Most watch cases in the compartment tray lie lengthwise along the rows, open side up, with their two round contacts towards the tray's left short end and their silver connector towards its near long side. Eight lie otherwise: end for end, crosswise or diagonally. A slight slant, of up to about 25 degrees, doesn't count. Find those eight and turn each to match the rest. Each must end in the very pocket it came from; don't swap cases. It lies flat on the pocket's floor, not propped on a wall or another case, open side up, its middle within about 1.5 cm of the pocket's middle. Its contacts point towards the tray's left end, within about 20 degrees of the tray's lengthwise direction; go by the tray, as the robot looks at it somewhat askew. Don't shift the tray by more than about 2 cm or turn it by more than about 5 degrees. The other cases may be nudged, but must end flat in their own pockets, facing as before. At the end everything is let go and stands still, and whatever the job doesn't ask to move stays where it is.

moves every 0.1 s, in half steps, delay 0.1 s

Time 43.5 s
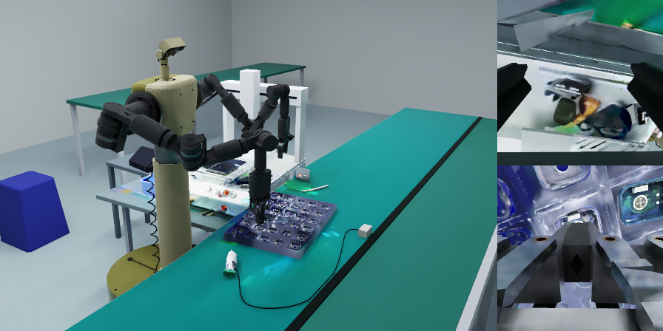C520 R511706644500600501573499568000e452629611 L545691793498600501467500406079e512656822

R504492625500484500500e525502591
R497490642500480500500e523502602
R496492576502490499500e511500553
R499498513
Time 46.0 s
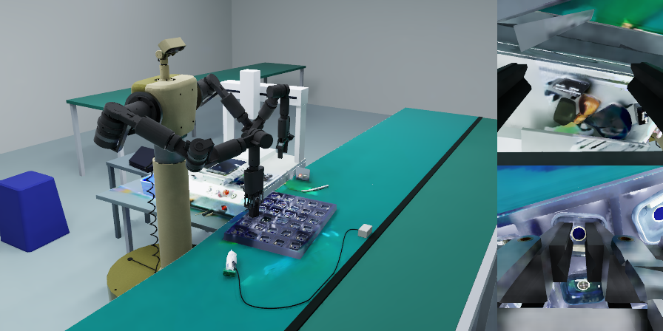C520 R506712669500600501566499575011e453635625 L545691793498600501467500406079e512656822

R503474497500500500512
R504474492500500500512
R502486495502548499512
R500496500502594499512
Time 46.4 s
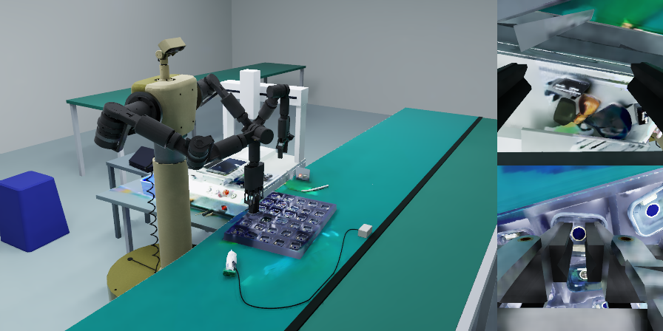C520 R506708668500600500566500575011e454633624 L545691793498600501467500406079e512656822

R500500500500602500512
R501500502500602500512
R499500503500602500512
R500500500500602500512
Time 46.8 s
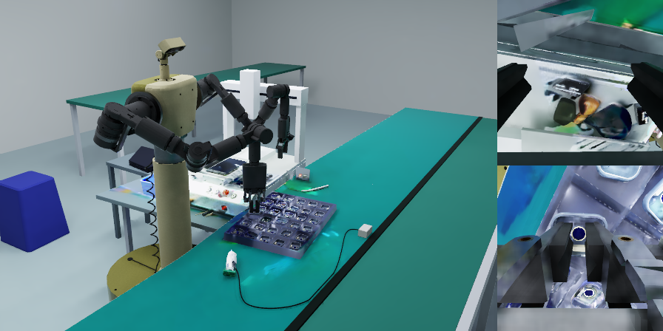C520 R506707667501600500600499496011e452637626 L545691793498600501467500406079e512656822

R500500500500604500512e497510510
R498502501500604500512e497510510
R500500500500602500512
R500500500500602500512
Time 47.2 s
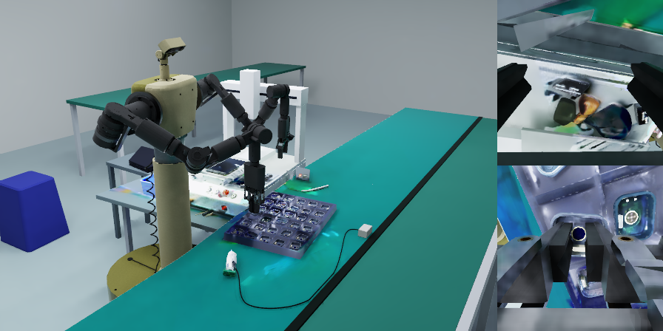C520 R506707668501600500565499424011e452640629 L545691793498600501467500406079e512656822

R501500502502602499512
R499500503502604499512
R498500501500602500512
R498502501501602502512
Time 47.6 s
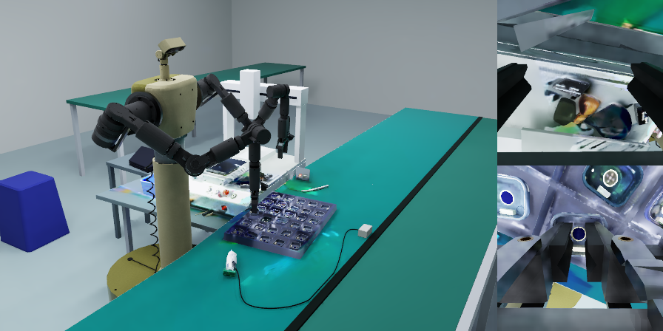C520 R506707668501600499489500401011e450644633 L545691793498600501467500406079e512656822

R500502500501556502512
R500500500500508500512
R500498500500500500512
R500500500500500500512
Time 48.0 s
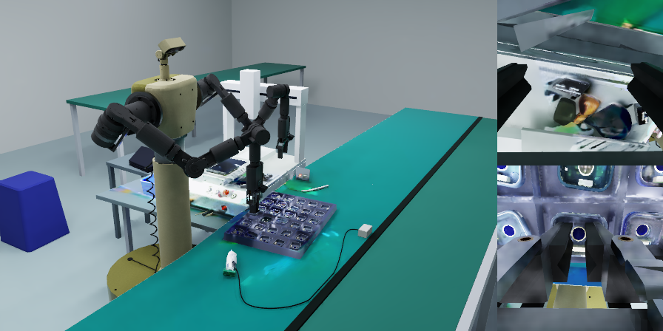C520 R506707668500600500455500411011e449645636 L545691793498600501467500406079e512656822

R501508497500500500512
R502516493500500500512
R500512496500500500512
R499512498500500500516
R500514500500500500516
R500514500500500500516
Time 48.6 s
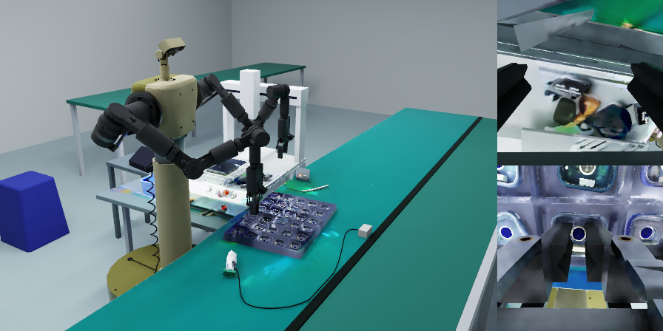C520 R507709668500600500455500410011e449646636 L545691793498600501467500406079e512656822

R500510500500500500516e500498487
R500508500500500500516e501496485
R502504499499500498496
hold
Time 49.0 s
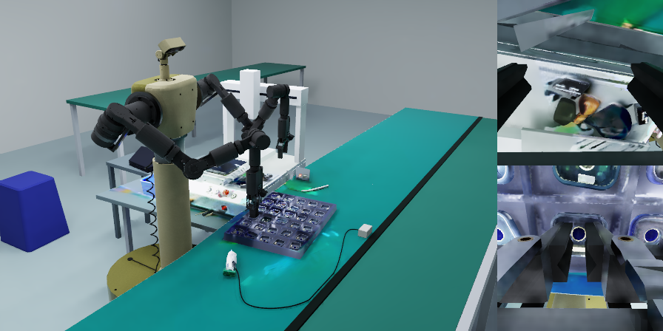C520 R506712668500600500456500410011e448647635 L545691793498600501467500406079e512656822

hold
hold
R500500500500500500505
R500500500500500500505
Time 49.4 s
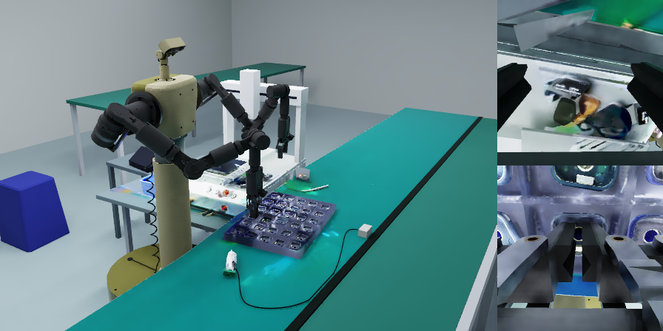C520 R506712668500600500456500410006e448647634 L545691793498600501467500406079e512656822

hold
hold
hold
hold
R500488500500500500491
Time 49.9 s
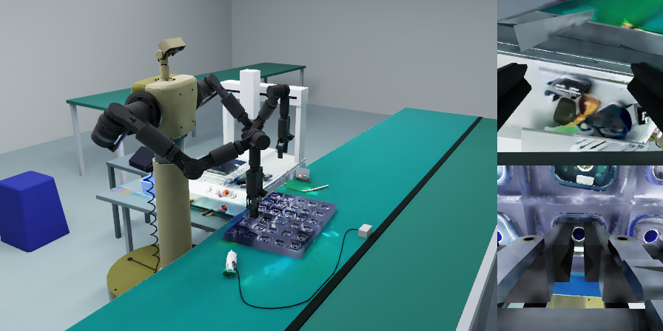C520 R506712668500600500456500410008e448646634 L545691793498600501467500406079e512656822

R500476500500500500491
R500484500
R500484500
R500476500
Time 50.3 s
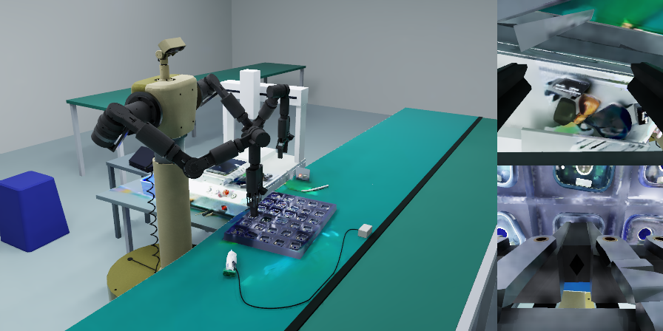C520 R506709668500600499456499410000e449645634 L545691793498600501467500406079e512656822

R500484500
R500496500
hold
hold
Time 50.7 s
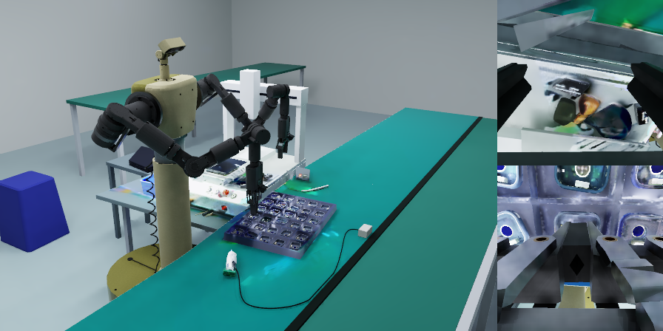C520 R506707667500600499456499410000e450644633 L545691793498600501467500406079e512656822

R534500466500504496500e505490490
R605498382496512484500e514472463
R642492315492518478500e518458444
R608488336491516482500e514462452
R544492424497508491500e504484477
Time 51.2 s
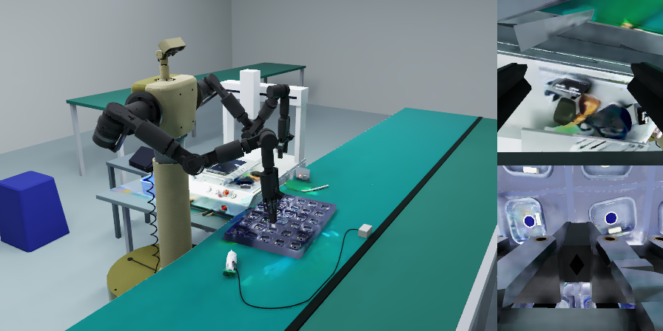C520 R527705642511599496448502415000e452639627 L545691793498600501467500406079e512656822

R508496488
hold
hold
hold
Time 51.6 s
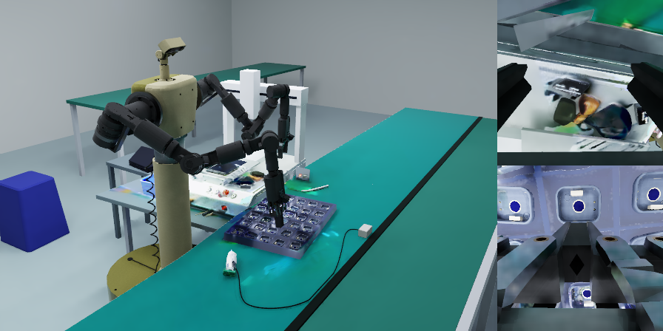C520 R530705636514599494446503416000e453636625 L545691793498600501467500406079e512656822

R511504494501504502500
R520510490504508505500
R524510489504508505500
R517502494503506501500
R513506495
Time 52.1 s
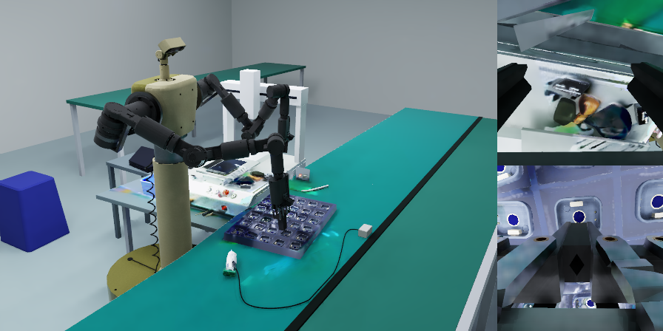C520 R533707634510599496442503418000e455631627 L545691793498600501467500406079e512656822

R514514493
R511510494
R504512499
R500516500
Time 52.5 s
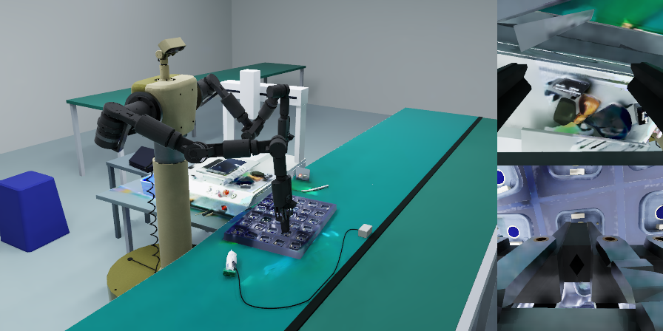C520 R536709633511599496442503419000e457627628 L545691793498600501467500406079e512656822

R500512500
R500510500e503492501
R500510500
R500506500500500500524
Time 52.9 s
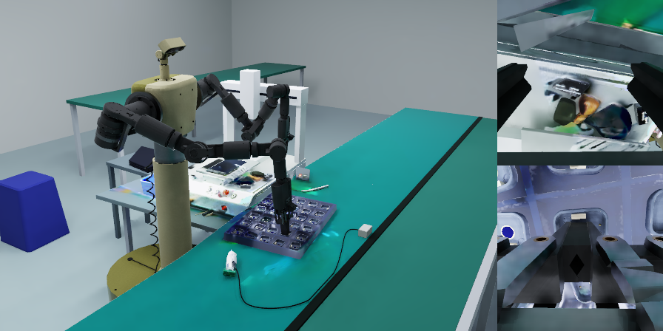C520 R536712634511599497442503418000e457627628 L545691793498600501467500406079e512656822

R500502500500500500524
R500500500500500500520
R502498499500500500512
R502486499500500500512
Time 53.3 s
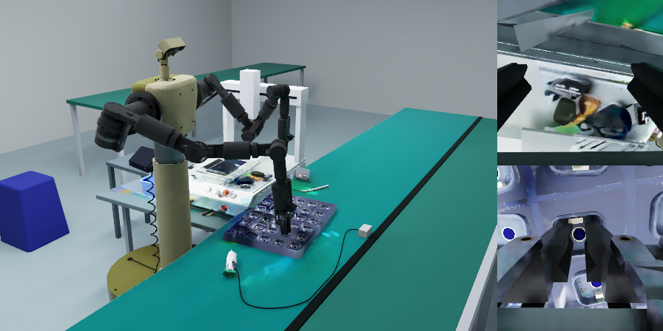C520 R536712634511599497442504418011e457627628 L545691793498600501467500406079e512656822

R500476500500500500512
R500474500500500500512
R504472499500500500512
R503478497500500500512
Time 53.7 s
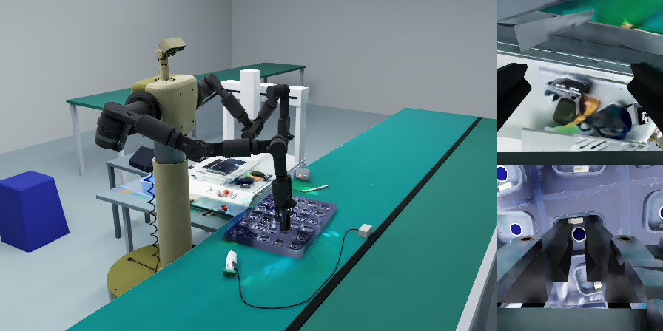C520 R536708634511599497442504418011e457626627 L545691793498600501467500406079e512656822

R504488499494454500512
R500498500490408502512
R502498499488400502512
R500500500488402502512
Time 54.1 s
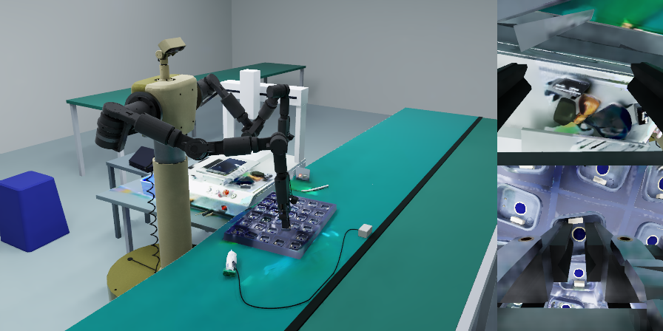C520 R536706634511599497475500403011e457625627 L545691793498600501467500406079e512656822

R502498499489402500512
R499500498490402502512
R499502498488402502512
R502500499487400500512
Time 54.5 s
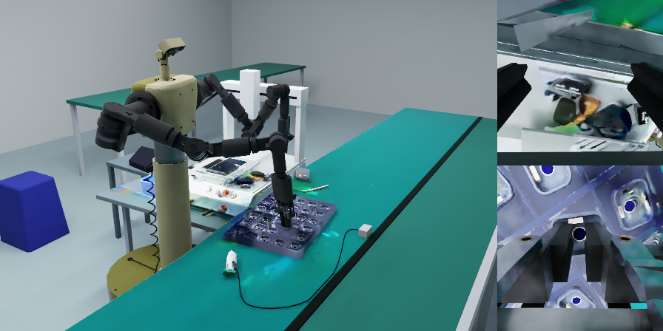C520 R536706634513599498551491415010e456626624 L545691793498600501467500406079e512656822

R500500500487402500512
R500500500490402502512
R499500498488402502512
R502498499487402500512
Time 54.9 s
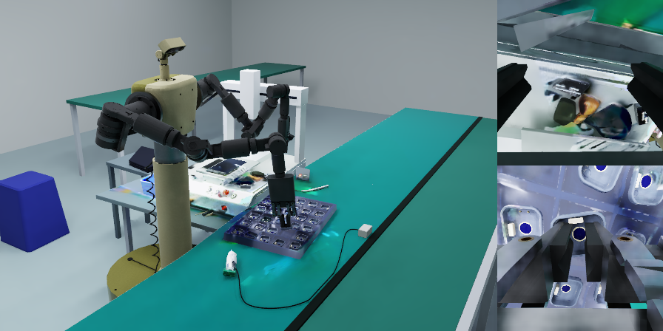C520 R536706633514599499597486478010e456626621 L545691793498600501467500406079e512656822

R502498499490402502512
R502498499490402502512
R502498499487400500512
R502498499487402500512
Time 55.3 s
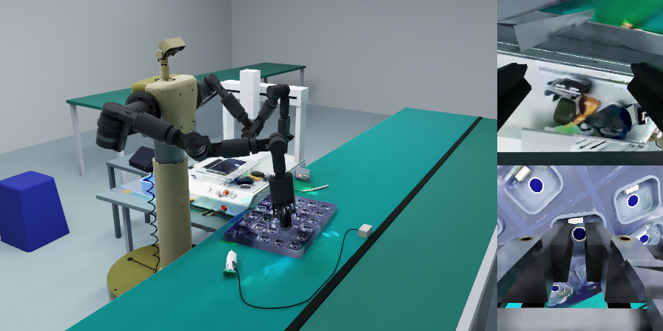C520 R536706633513599501577489563010e456624620 L545691793498600501467500406079e512656822

R502498499494448500512
R500498500500492500512
R500500500500500500512
R502500499500500500512
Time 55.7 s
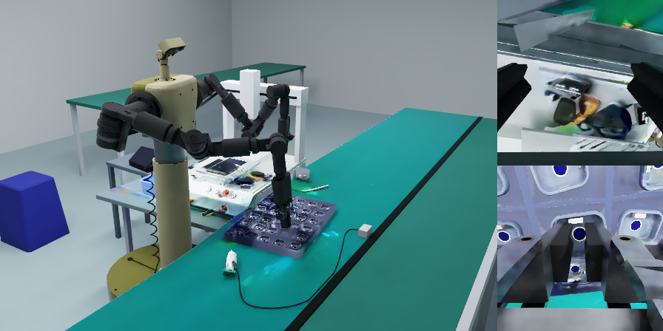C520 R536706632512599502552492585010e456622620 L545691793498600501467500406079e512656822

R502500499500500500512
R500500500500502500513
R499500498500500500513
R500500500500500500512
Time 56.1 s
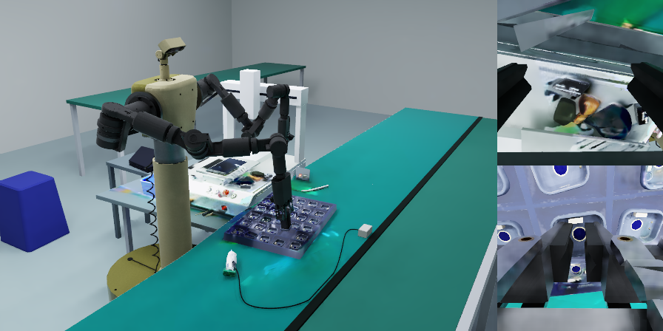C520 R536706632512599502553492585010e456622620 L545691793498600501467500406079e512656822

R503508497500502500512
R504516492500500500512
R502512495500500500512
R500512500500500500516
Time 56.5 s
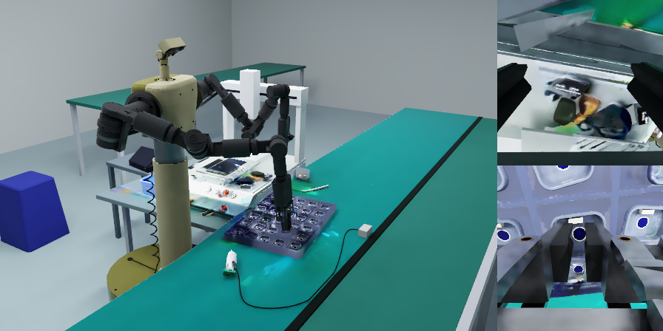C520 R537707631512599501553492584010e456622620 L545691793498600501467500406079e512656822

R500516500500500500516
R500516500500500500516
R500510500500500500516
R500508500500500500516
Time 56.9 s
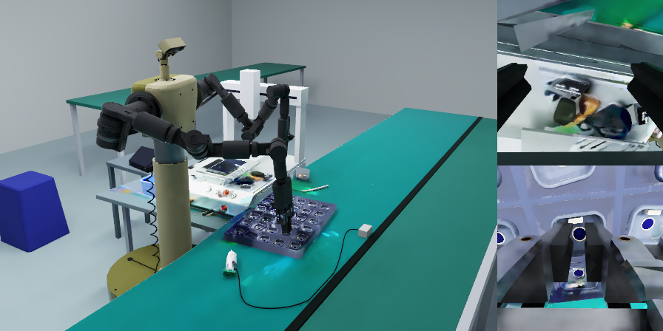C520 R537710631513599501553492584010e456623621 L545691793498600501467500406079e512656822

R500506500500500500496
hold
hold
hold
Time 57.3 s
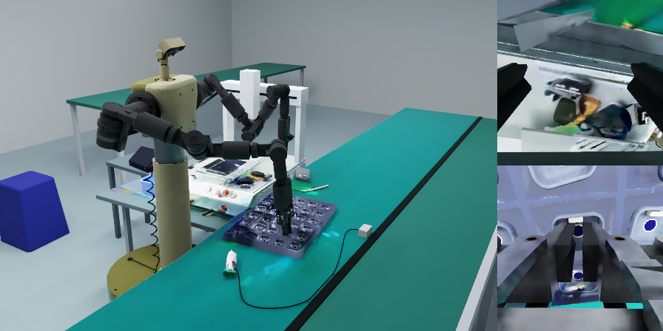C520 R537711631513599501553492584005e456623621 L545691793498600501467500406079e512656822

R500500500500500500506
R500500500500500500506
hold
hold
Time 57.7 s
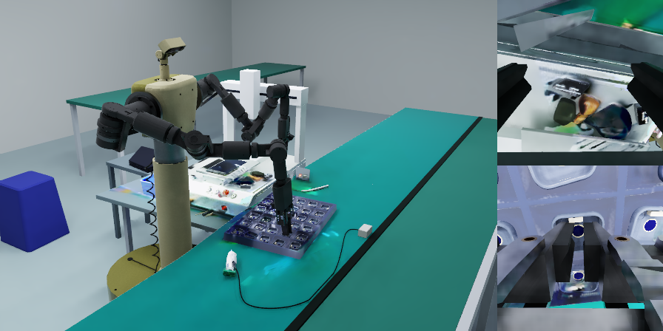C520 R537711631513599501553492584008e456623621 L545691793498600501467500406079e512656822

hold
hold
R499488498500500500491
R500476500500500500491
R500472500
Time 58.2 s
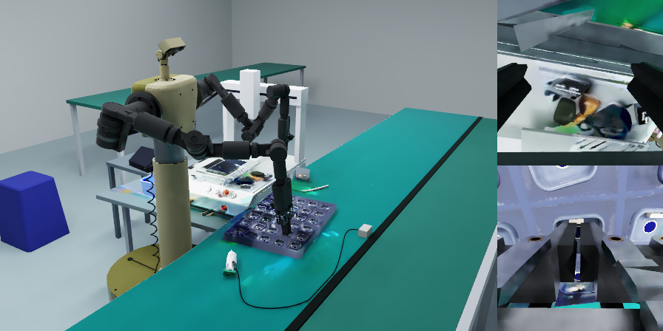C520 R537710631512599501553492585002e456623621 L545691793498600501467500406079e512656822

R500470500
R500482500
R500496500506546500500
R499500498511592502500
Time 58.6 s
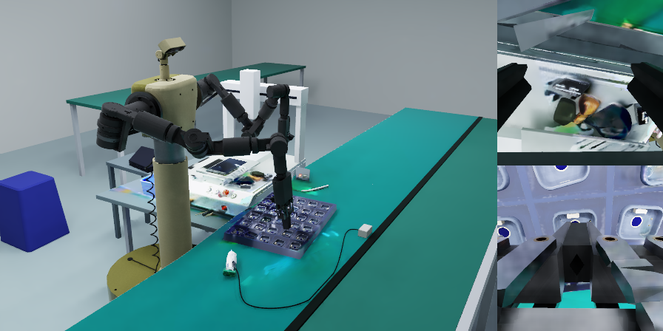C520 R537705632513599502559491580000e457621620 L545691793498600501467500406079e512656822

R499502498513600501500e501496504
R499500498513600500500
R500498500513600500500
R500500500513600501500
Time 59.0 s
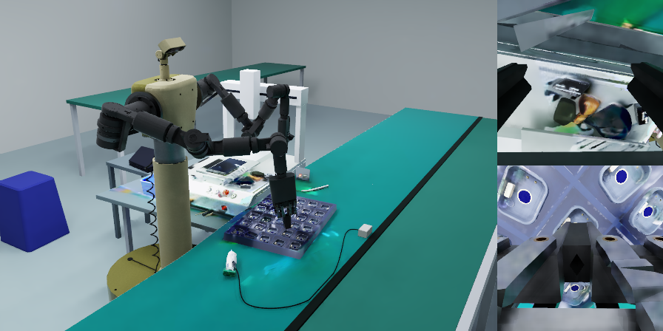C520 R537705632513599502598487514000e457622620 L545691793498600501467500406079e512656822

R500500500513600501500
R501500502513600500500
R501500502506554500500
R500500500500508500500
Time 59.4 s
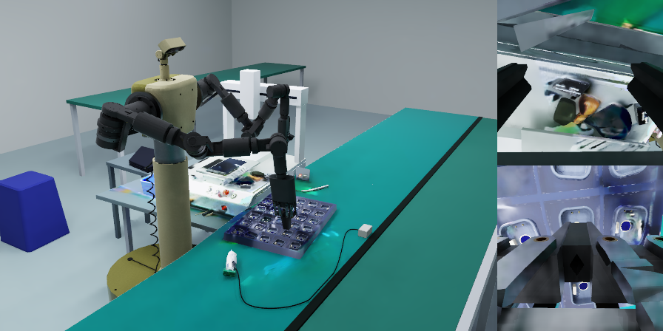C520 R536705631513599501583489445000e456623620 L545691793498600501467500406079e512656822

hold
hold
R497500520506494500500e499506496
R482498573518482497500e488530485
R459496609525474499500e480548475
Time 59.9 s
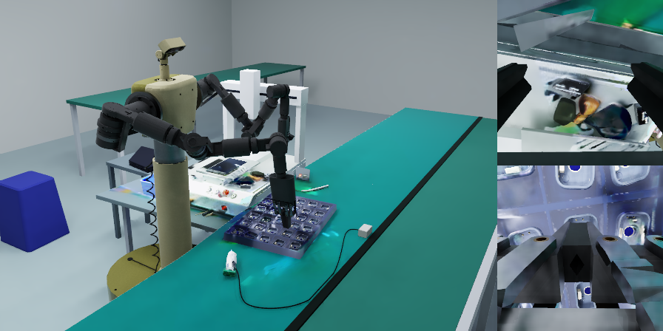C520 R536705637514599505583491445000e456624620 L545691793498600501467500406079e512656822

R456500589520478501500e483538483
R478500538509490501500e493516494
R494500507
hold
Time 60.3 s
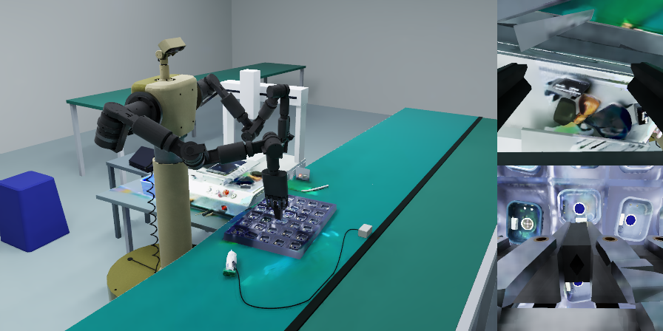C520 R530704651513598518589497455000e453631617 L545691793498600501467500406079e512656822

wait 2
R505504509496506501500
R511510519494514502500
R512510526496514500500
R510508522496512500500
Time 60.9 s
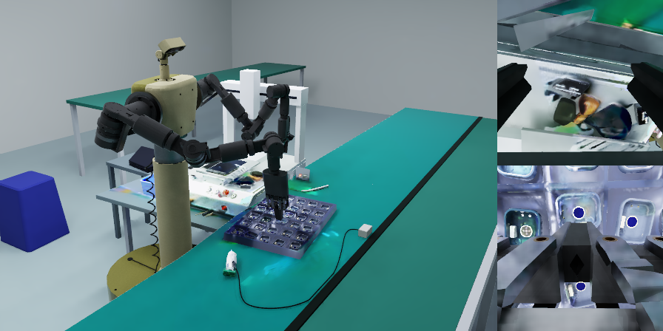C520 R530705652512598515587497451000e454630620 L545691793498600501467500406079e512656822

R508512516498506501500
R508516516
R506510511
R502512506
